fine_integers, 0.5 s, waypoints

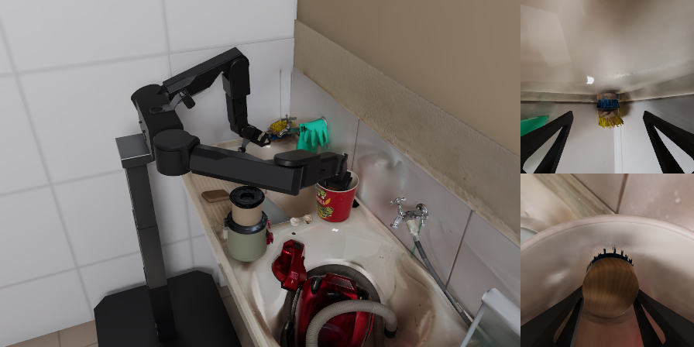R 579 -255 361, 25 22 -94, 65 -76 -1, 65. L 501 292 310, 74 27 -62, -34 94 -1, 99. Camera -212 -1445 1393, 31 76 -56, 93 -38 0
57890,-25527,36084,-28020,-10235,-4759,6492,50059,29216,30957,-3946,22057,1840,9869

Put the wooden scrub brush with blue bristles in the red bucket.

57895,-25488,36058,-27998,-10213,-4764,7836,50070,29197,30952,-3933,22061,1851,9923
